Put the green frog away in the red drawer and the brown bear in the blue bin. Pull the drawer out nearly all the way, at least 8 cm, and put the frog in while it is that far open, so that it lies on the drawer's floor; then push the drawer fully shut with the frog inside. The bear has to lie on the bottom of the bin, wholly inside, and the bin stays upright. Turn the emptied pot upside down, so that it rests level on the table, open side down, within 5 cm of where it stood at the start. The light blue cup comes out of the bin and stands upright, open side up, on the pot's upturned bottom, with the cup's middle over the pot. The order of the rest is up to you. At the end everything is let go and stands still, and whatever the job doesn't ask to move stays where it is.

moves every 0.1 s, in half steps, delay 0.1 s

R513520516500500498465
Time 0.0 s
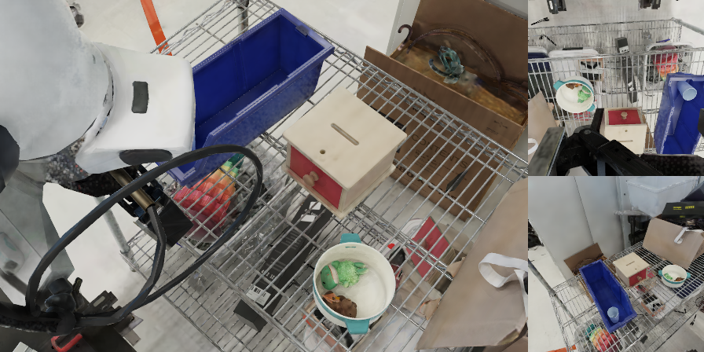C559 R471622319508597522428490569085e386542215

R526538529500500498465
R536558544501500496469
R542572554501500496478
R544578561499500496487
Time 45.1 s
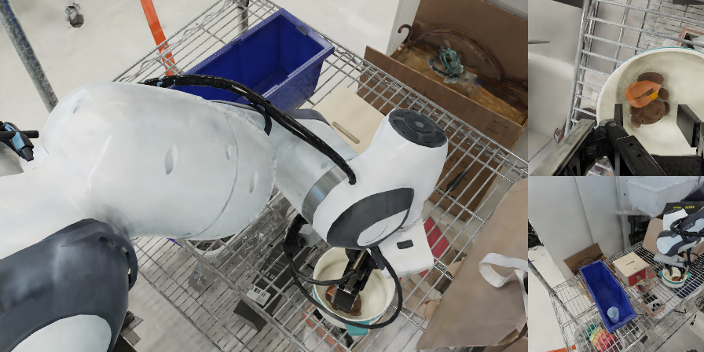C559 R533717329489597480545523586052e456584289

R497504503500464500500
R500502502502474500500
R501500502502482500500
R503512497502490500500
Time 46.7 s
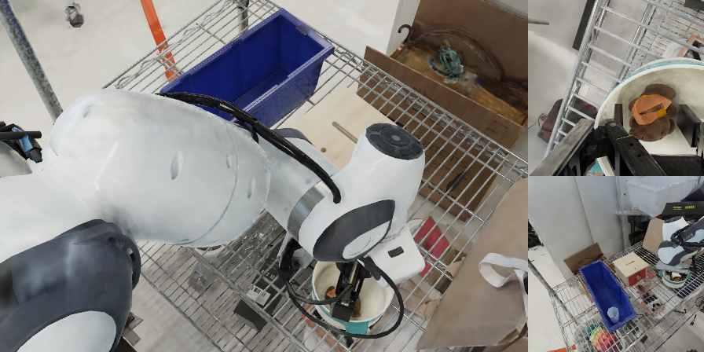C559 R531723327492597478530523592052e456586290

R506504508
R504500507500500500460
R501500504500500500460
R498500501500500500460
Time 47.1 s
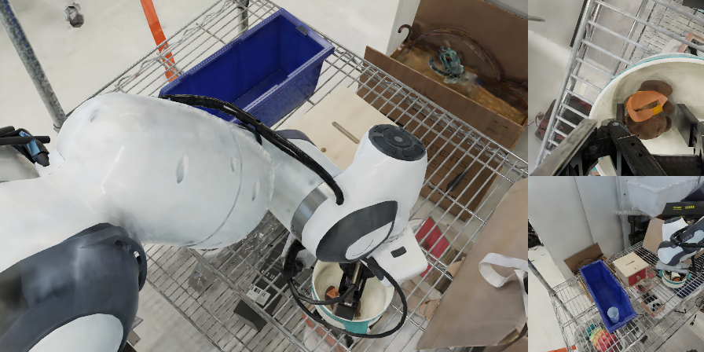C559 R532724328493597479530522593044e456587290

R497500497500500500461
R495500497500500502465
R495500497500500502465
R495500497500500502465
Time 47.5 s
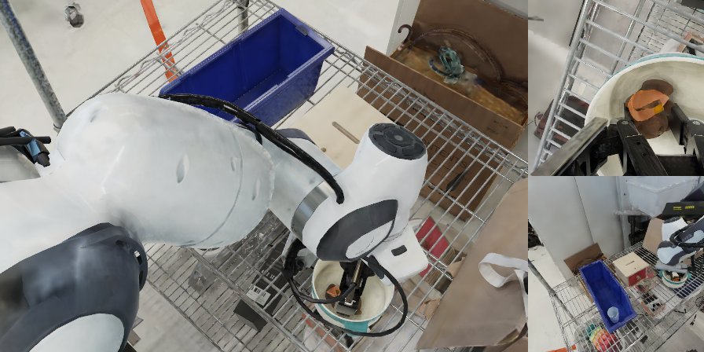C559 R533724328493598479530522593035e457587290

R495500497
R495500497
R495500497
R495500497
R498474501
R499446504502504500490
R497404522506506501490
R494366540510510502490
R476352570514514502490
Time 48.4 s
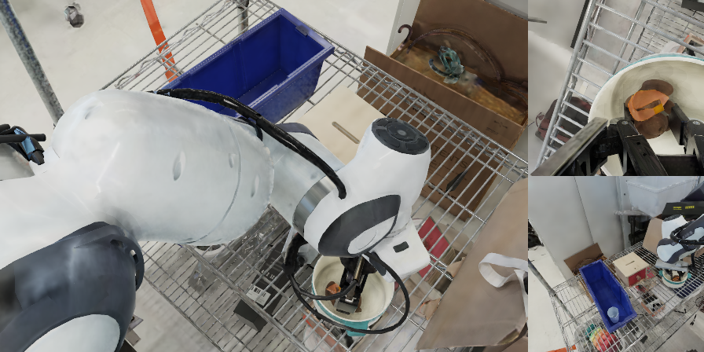C559 R532720329492597479530522593035e456585289

R459354595516518502490
R445390604516520500490
R441424601515520500490
R443450593513520499490
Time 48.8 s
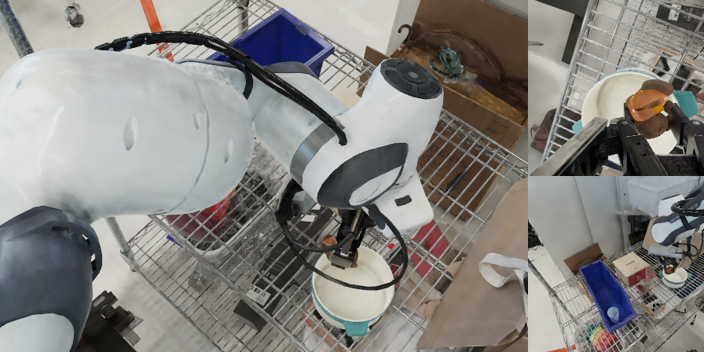C559 R528702342489599488535515592035e452577287

R459470562508516500490
R464472561507518498490
R467468566507518496490
R463462581509520496490
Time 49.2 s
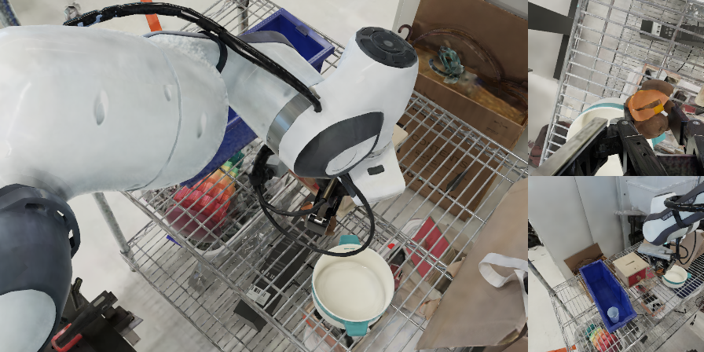C559 R521699352488599492540512591035e448575289

R470464569509516496490
R469462573510518494490
R469462575508518494490
R464460584508520492490
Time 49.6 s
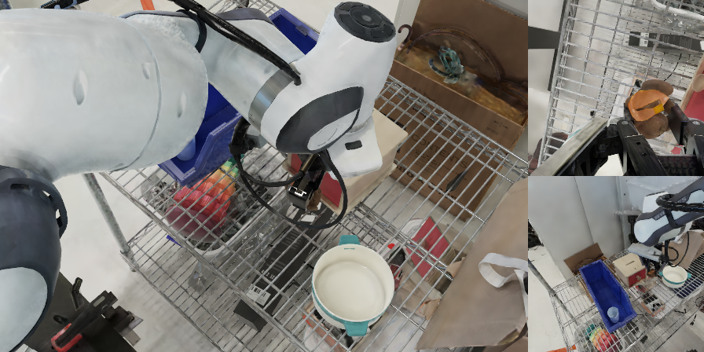C559 R516697361488599496545509589035e446575290

R472466571508518492490
R471466575508518492490
R470466577508518492490
R468464587509520490490
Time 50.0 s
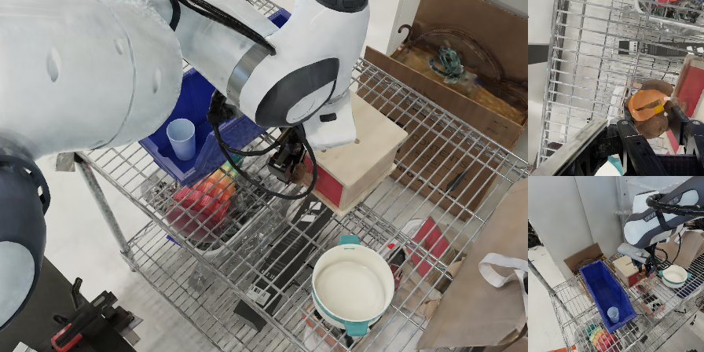C559 R510693372489599499551506586035e443575293

R475468572506518491490
R473470576507518489490
R473472580505518489490
R473472588505520487490
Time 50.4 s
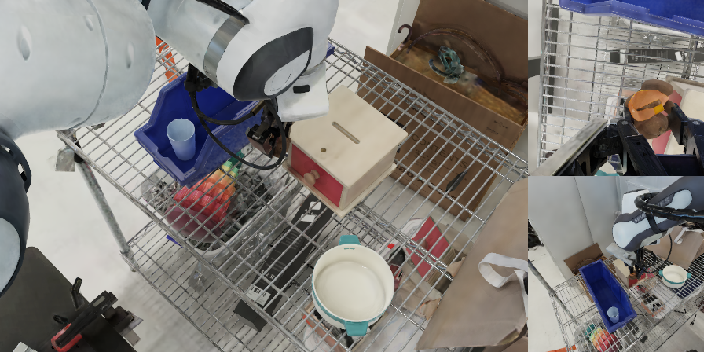C559 R503690382492600502556503583035e439575295

R483478574505516487490
R483480576503516486490
R484480579502518484490
R484476589502520482490
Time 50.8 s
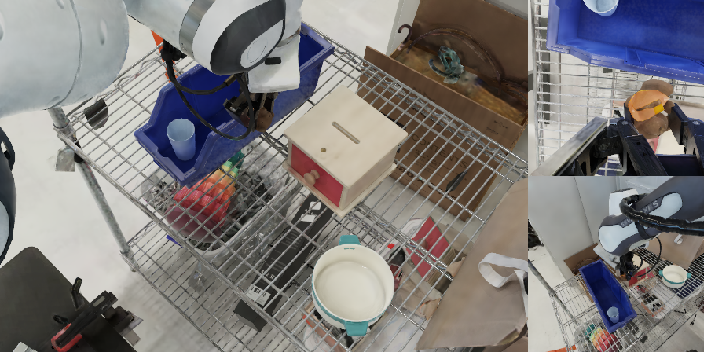C559 R497687391494600504560500580035e436576297

R490480572500516484490
R488480571501514482490
R491482566500514484490
R494482564500516484490
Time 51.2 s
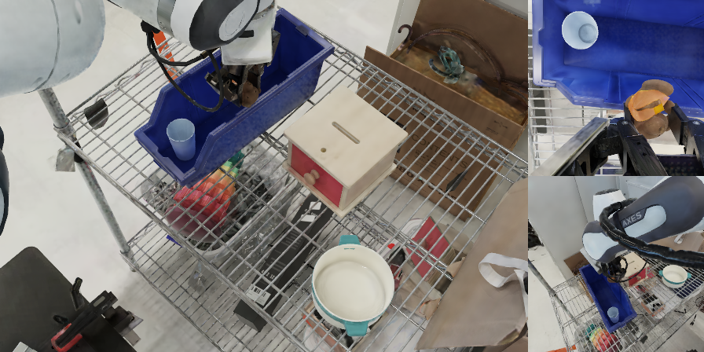C559 R492684403498600507566496575035e433579302

R495484561500514485490
R497486551500512485490
R502492542499512487490
R506496534499512487490
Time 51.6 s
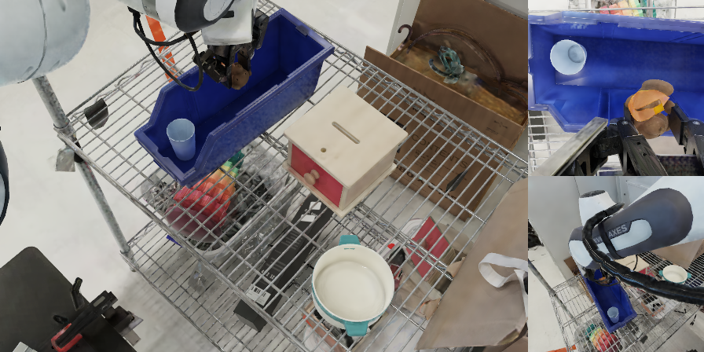C559 R488683411502600508569493572035e431583304

R509498529499510487490
R510500525499510487490
R508498525501510488490
R508498525501508488490
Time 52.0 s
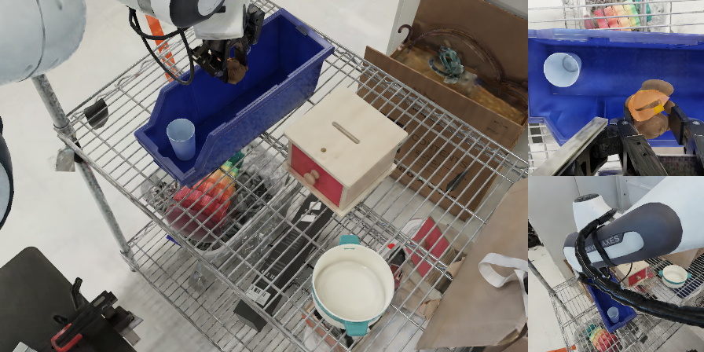C559 R487685414503600508571492570035e430586306

R508496525501508488490
R511494521501508488490
R512492518501506490490
R515490514501506490490
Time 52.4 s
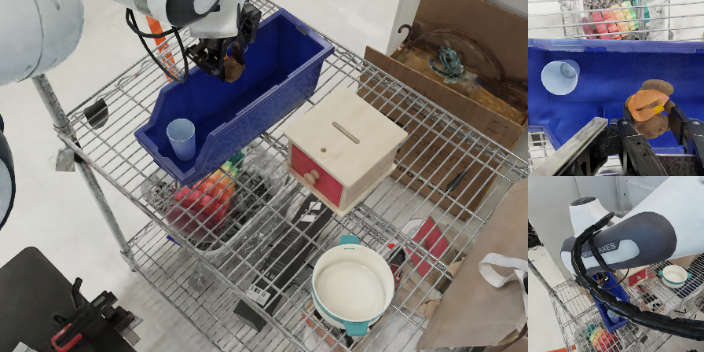C559 R485686416504600508572491569035e429587307

R515490512501506490490
R516488510501506490490
R514488510501504490490
R512490509500504492490
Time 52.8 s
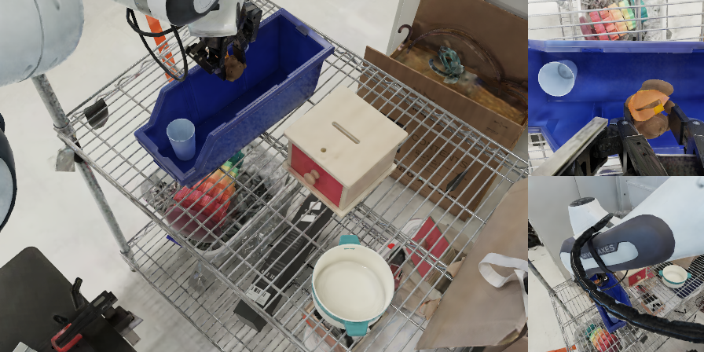C559 R486685416506600508572490568035e429588307

R506494508
R505500505
R504502501
hold
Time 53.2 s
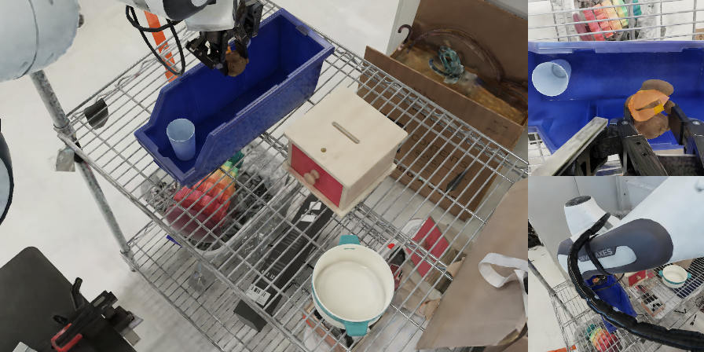C559 R487684418509599508573488567035e428589308

hold
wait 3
R497520497
R497542495
R497570495
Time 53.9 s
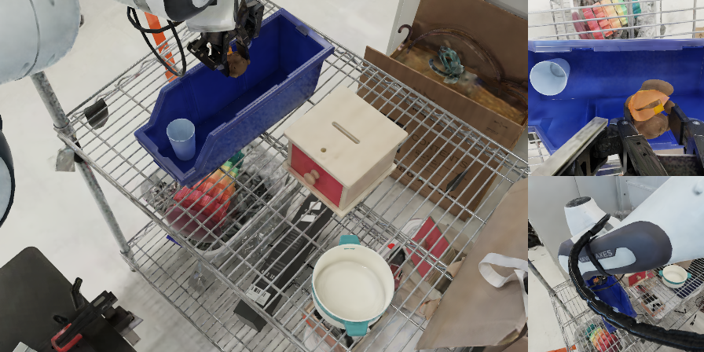C559 R488685417509599508573488567035e428590308

R497592495
R495586495
R493588496
R492588500
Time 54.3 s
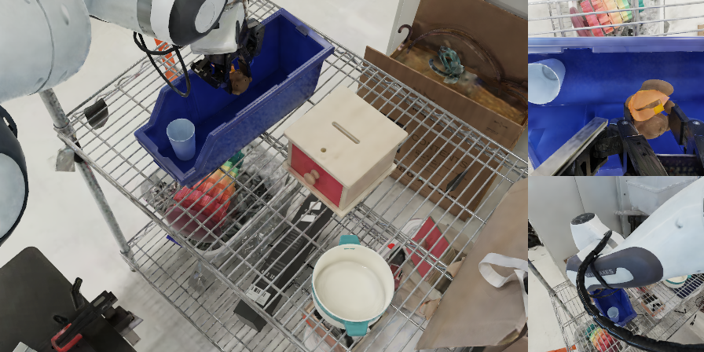C559 R488697416510599507573488567035e429595310

R491574502
R490572506505500505490
R492566508505500505490
R491558510505502505490
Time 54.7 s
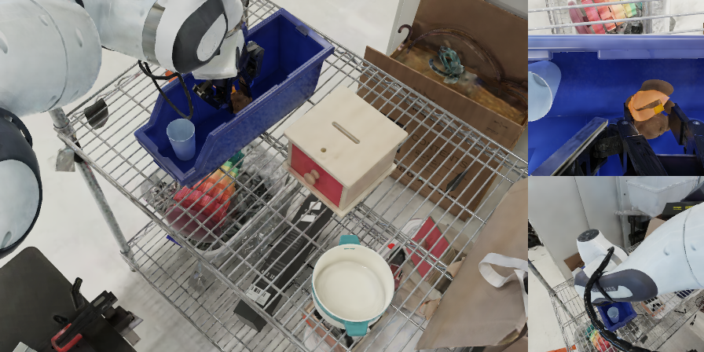C559 R488709415511599506572488568035e429600312

R493550511505502505490
R493536513504502507490
R495530513506502508490
R495526513506502508490
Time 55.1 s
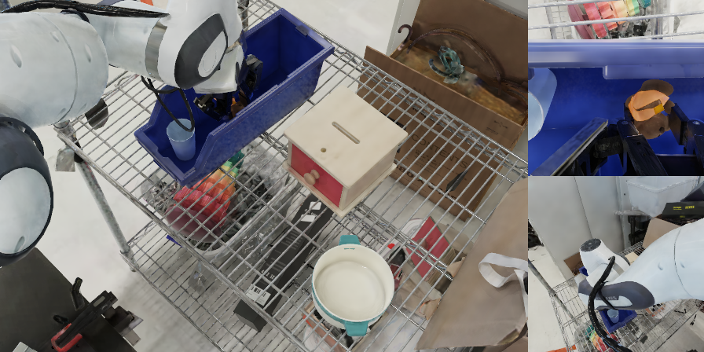C559 R488715415512599506572488568035e429605312

R495524511506502508490
R493524511506502508490
R491522510506502508490
R491522510505502505490
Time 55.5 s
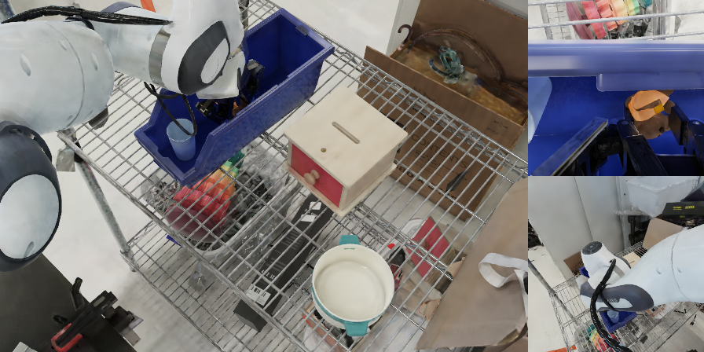C559 R488719415511599506572488568035e430608313

R491520510504502507490
R491514510504502507490
R491510510504502507490
R492506508506502508490
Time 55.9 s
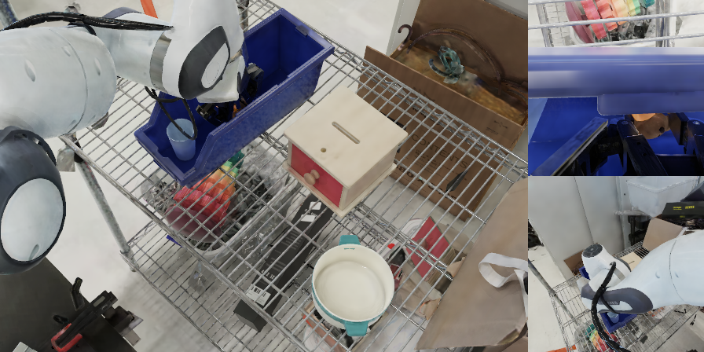C559 R488721415512599506572488568035e430610313

R492502508504502507490
R492502506504502507490
R490502506504502507490
R492502506504502507490
R495502505
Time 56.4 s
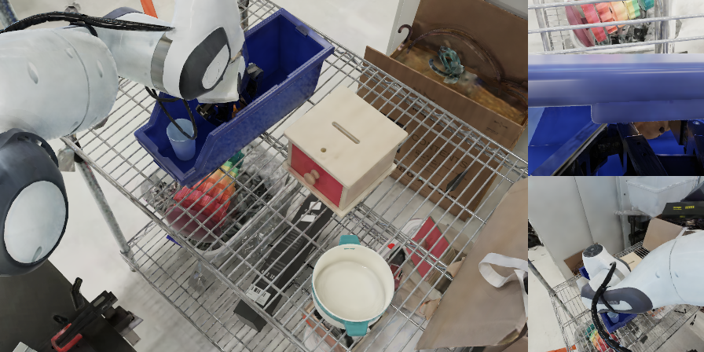C559 R488722416510599507573488568035e431610313

R497500503
hold
hold
hold
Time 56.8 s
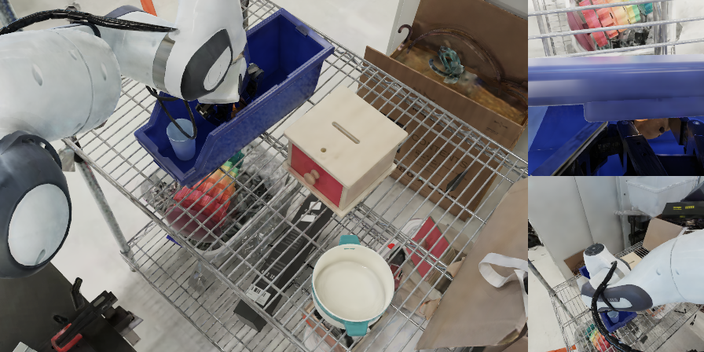C559 R487722417508599508574489567035e432610313

R500502500500498498519
R500502498500500498519
R500502498500500500519
R499500496498500500512
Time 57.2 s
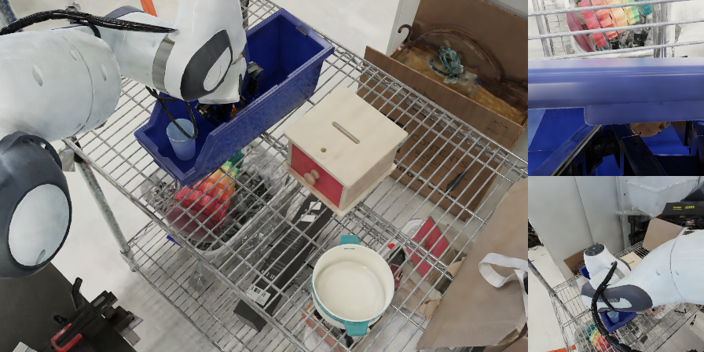C559 R487722417508599509573488567046e431610313

hold
hold
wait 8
R501498496
hold
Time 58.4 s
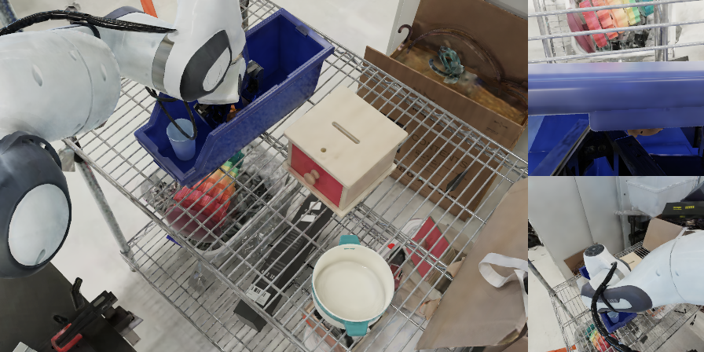C559 R487722417508599508573488567054e431610313

hold
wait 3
R500472500
R500444500
R500400500
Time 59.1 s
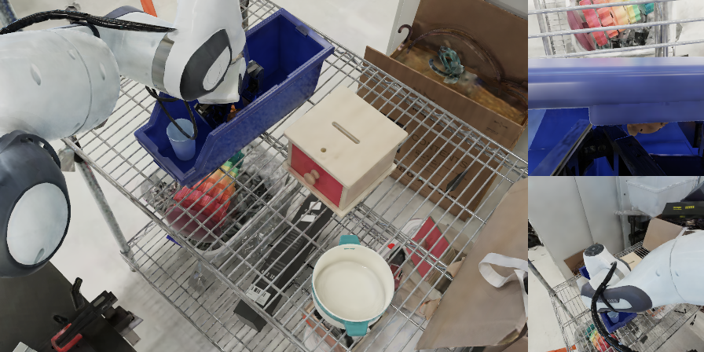C559 R487721417509599508573488568054e431609313

R497366497502502500500
R494344490
R492338483
R498346458499506504494
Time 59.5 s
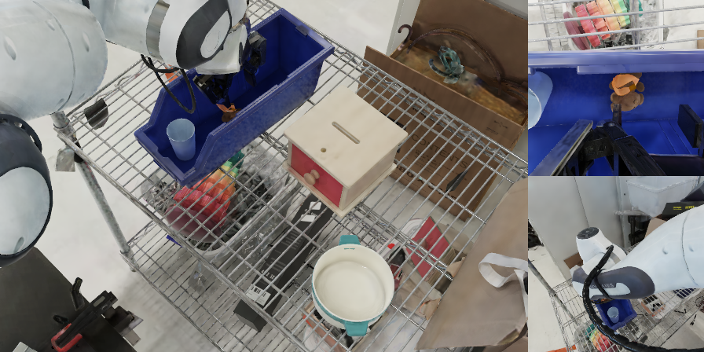C559 R488703419510599510573486567054e430600311

R505356439500508506494
R516402413502512507500
R522442398504514507500
R522474388506516510500
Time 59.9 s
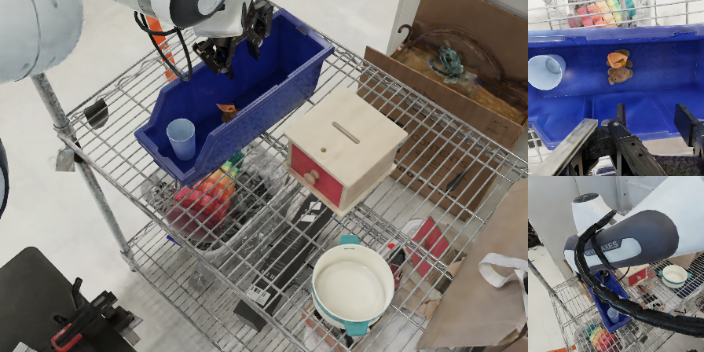C559 R491682414509599510576487564048e429585306

R513494417508510508500
R512504420511510507500
R513508423511510507500
R517512416513512505500
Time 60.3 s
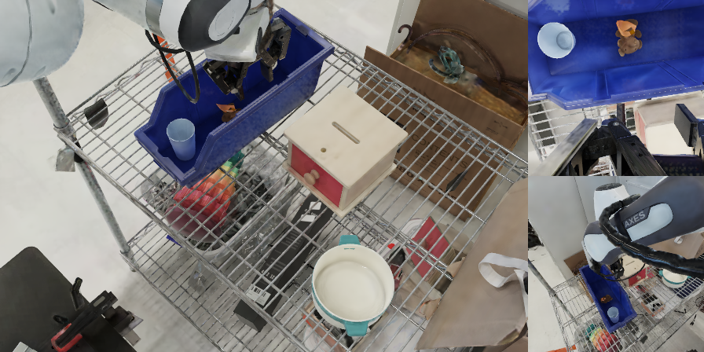C559 R496681401506599511581489557048e429575300

R513506431511508505500
R516504428511508505500
R517502426513508505500
R523504419515510506500
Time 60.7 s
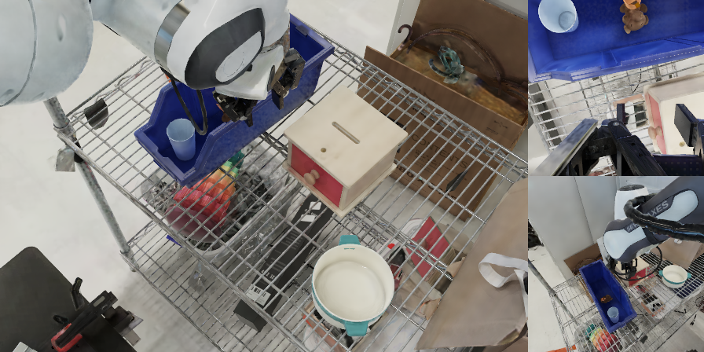C559 R500683390504599513585490552048e431569295

R516500436512508503500
R517500434512508503500
R517500434514510503500
R521502427516510504500
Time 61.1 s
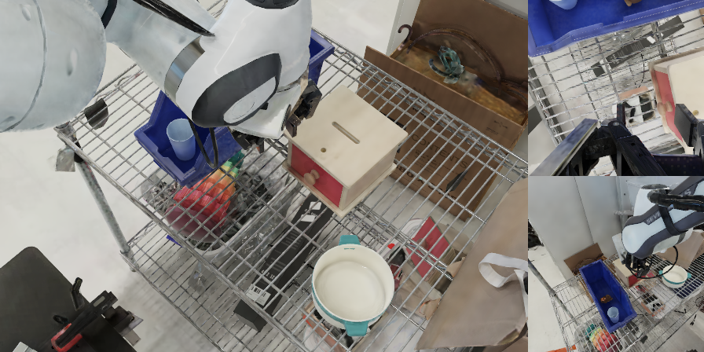C559 R504685378502599516588490546048e432565290

R515500442514508503500
R518500438514508503500
R518500438514510503500
R524502432514510502500
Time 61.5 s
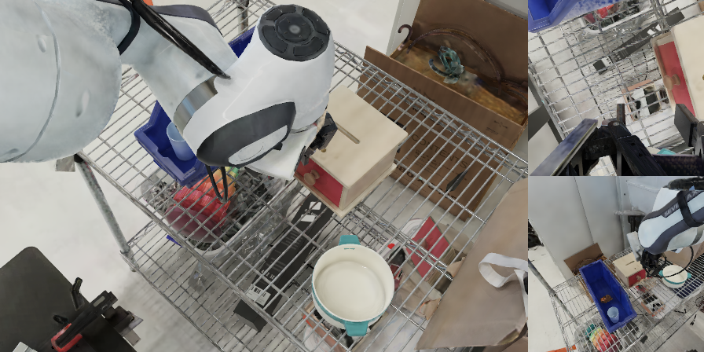C559 R509687367501598519591492540048e434562286

R518498447512508501500
R521498443512508501500
R522498439514510502500
R528500431514512502500
